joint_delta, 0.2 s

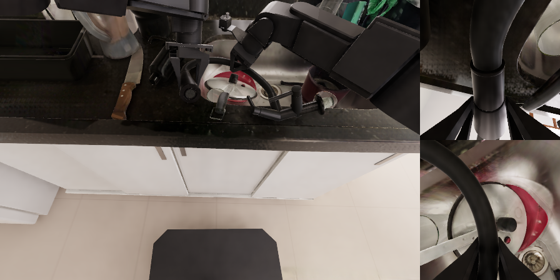R joints -65 18 68 -57 -62 22 63, 704 -56 159, 22 36 -91, 84 -54 -1, 20. L joints 93 -7 -119 64 128 60 -90, 572 77 214, -53 7 -85, 14 -97 -17, 40. Torso joints 60. Base. Camera 218 27 546, 50 -1 -86, -1 -100 0

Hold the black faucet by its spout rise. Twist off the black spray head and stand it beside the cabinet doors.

R500500500500500500500480 L501500498500503497501460 B500500500
